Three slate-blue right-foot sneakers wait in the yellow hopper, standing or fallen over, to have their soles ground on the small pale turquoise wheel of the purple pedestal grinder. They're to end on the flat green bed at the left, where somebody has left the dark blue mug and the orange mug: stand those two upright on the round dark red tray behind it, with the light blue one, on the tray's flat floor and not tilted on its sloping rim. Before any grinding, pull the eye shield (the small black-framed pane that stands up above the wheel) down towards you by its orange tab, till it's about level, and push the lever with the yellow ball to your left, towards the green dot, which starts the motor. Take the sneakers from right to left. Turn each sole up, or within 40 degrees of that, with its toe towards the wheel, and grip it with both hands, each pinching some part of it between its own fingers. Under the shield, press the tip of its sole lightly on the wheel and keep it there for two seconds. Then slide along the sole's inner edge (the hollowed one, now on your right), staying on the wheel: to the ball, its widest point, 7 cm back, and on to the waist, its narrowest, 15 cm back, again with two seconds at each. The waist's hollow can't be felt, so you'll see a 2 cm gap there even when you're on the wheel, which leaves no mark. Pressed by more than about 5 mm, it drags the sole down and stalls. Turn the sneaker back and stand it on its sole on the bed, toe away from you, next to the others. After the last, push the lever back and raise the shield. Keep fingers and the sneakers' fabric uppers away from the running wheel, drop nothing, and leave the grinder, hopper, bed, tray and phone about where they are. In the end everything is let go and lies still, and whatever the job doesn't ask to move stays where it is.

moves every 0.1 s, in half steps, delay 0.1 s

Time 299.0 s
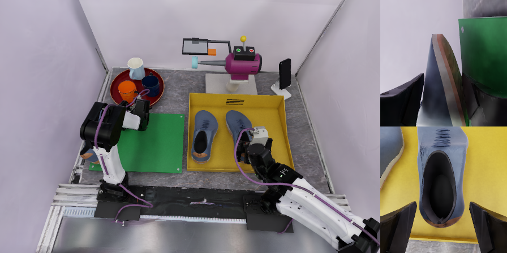C560 R565701345498551586600494506083 L404705385414529542525596485059

L502504503
L502502503
L502502503
L502502503
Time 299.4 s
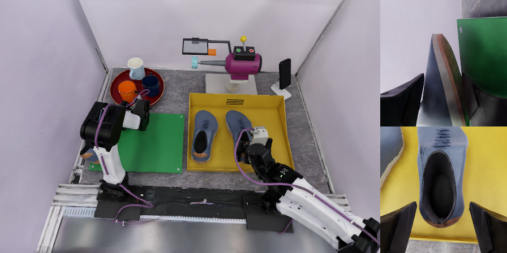C560 R565701345498551586600494506083 L404706385414529542525596485059

L502502503
hold
hold
hold
